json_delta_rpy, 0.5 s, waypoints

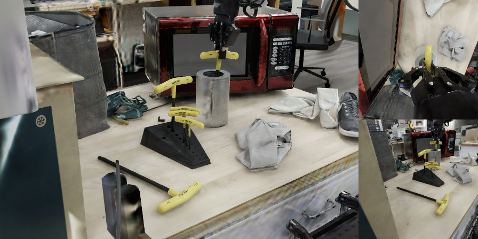R 639 -60 209, -1 13 -99, -99 16 3, 21. Camera -276 772 533, 74 -55 -40, -60 -80 0

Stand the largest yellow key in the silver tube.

{"arm": {"position": {"x": -5.4, "y": -1.0, "z": -8.6}, "rotation": {"roll": 0.0, "pitch": -0.9, "yaw": 0.1}, "grip": 0.00}}
